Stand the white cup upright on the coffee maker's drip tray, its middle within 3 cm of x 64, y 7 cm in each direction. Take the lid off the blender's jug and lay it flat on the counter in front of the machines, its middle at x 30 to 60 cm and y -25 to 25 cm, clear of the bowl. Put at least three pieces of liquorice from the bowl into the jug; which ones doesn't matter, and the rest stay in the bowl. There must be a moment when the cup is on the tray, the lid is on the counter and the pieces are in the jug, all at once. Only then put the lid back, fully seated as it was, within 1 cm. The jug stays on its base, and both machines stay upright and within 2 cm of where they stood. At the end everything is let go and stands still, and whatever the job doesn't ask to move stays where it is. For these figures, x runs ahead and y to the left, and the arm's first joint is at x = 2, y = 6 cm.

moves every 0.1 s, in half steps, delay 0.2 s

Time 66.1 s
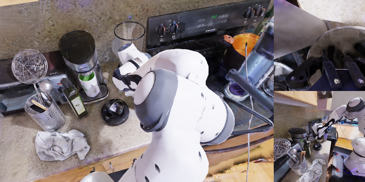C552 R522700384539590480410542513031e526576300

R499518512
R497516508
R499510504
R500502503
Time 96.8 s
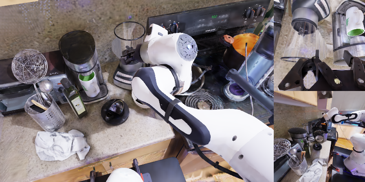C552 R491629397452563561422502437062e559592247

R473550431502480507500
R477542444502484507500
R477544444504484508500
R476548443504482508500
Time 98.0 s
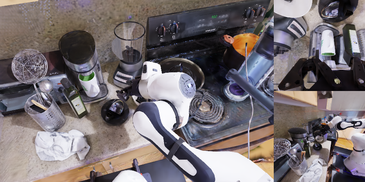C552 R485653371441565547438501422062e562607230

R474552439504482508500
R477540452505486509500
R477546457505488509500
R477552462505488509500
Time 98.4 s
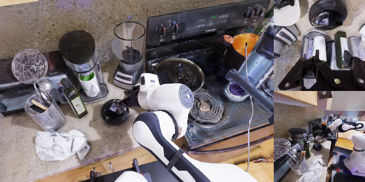C552 R482662363438566542444500417062e562611225

R475562463504488508500
R478550473504490511500
R480544487505494509500
R483538499505498509500
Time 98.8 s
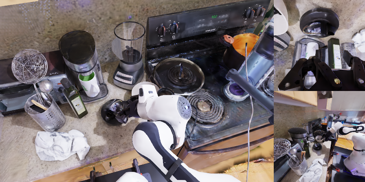C552 R480672356436567538449500414062e561614221

R485534506505500509500
R484528511505500509500
R482524514507500508500
R482520517507500508500
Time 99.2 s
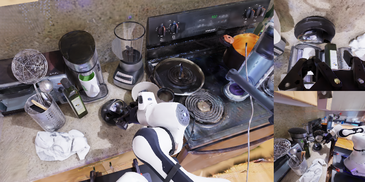C552 R480679353435566536450499413062e561616220

R485518516507500508500
R487518517505500506500
R491518518505500506500
R491518518505500506500
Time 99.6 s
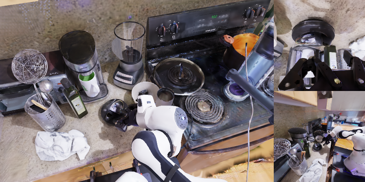C552 R478683353434565537451499413062e562617221

R494514521504500505500
R495510519504500505500
R497504520505502504500
R495502519505502504500
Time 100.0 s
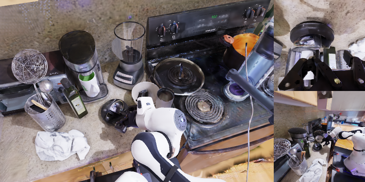C552 R478685352433565536451499413062e562618222

R495502519505502504500e509518515
R494502518504502505500e509518515
R495502516504500505500
R495500514
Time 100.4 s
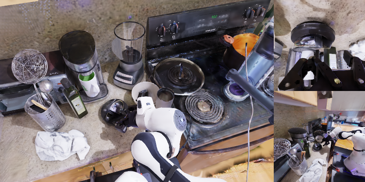C552 R478685353434565537451500413062e562618223

R497496510
R498494506
R498494503
hold
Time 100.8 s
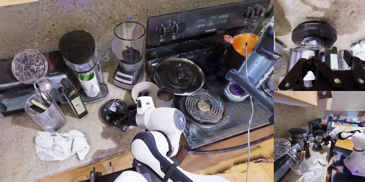C552 R477686355433564538451500413062e563619225

hold
hold
R504500495
R504502495
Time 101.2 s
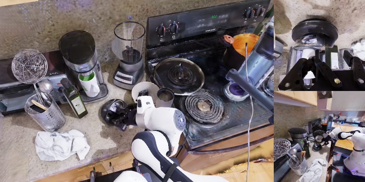C552 R477685355432562538451500413062e563621225

R504502495
R504502495
R504502495
R504502495
R502502497
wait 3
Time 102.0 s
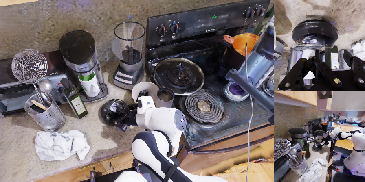C552 R477686355432563538451500413062e563621224

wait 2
R475514509502502507494
R458526518504502511494
R448532525507502513500
R443532532506502515500
R452528536506502512500
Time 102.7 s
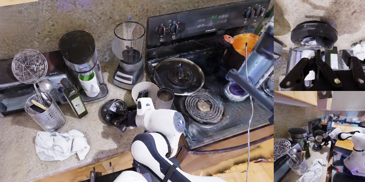C552 R475688355431561539451500413056e564622226

R463524537504504511500
R472520536504504508500
R481512531502506507500e511502554
R486510527501506506500e508494552
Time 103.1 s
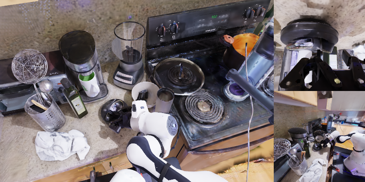C552 R468693357428557539453501412056e566627233

R489510524499506504500
R490514523499506502500
R490516523499506502500
R488516521
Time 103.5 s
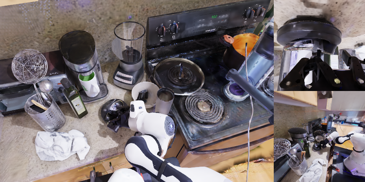C552 R466694359426555540453501412056e567628238

R493512519
R498508516
R503504515
R505502514
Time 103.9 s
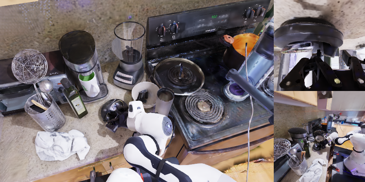C552 R464696360426554540453500412056e568629242

R505502514
R505502514
R503502510
R502504507
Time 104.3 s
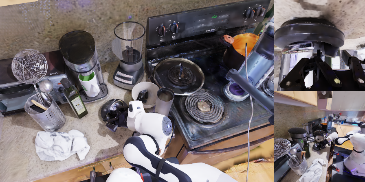C552 R464696361426554541452500412056e568629243

R502502504
hold
hold
hold
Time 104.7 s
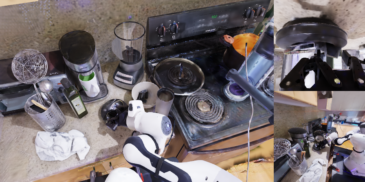C552 R464696362427554542450500413056e568628245

hold
hold
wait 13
R500500497500500500460
R498500496500500500460
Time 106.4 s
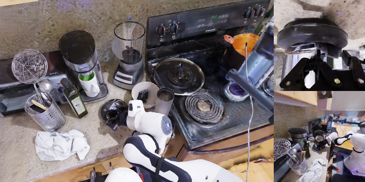C552 R464696362427555542450500413056e568627245

R497500498500500500460
R497500498500500500460
R498500499500500500468
R500500500500500500473
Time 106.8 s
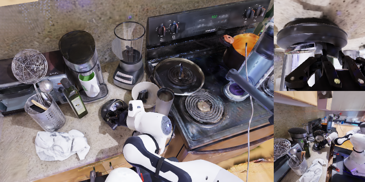C552 R464696362427555542450500413030e568627245

R500500500500500500473
R500500500500500500473
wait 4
R498454499
R494406498
R499366504499502502490
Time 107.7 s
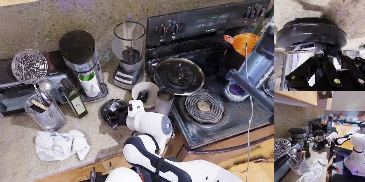C552 R464696362427554542450500413028e568626244

R508348506497504500490
R521350516496508499490
R528358522494510498490
R531364529494512498490
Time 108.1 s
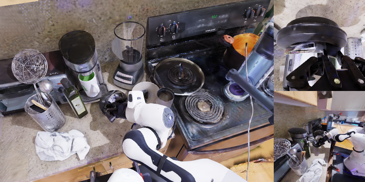C552 R465677365428553545448502415028e567623239

R532366534493512499490
R532366537494512501490
R534364544494512501490
R535362547494512501490
